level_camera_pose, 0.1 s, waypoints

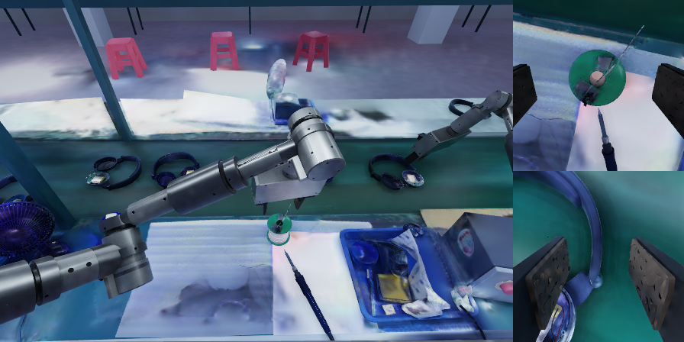R 578 574 692, -15 93 33, 91 0 41, 40. L 60 486 397, -5 97 25, 98 0 19, 78. Base. Camera 623, 0 68 74, 100 0 0
R644644423485593533591500541040 L515621349495597525598500519078 B500500500

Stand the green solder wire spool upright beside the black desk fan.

L517634348495597524598500519077 B500500499
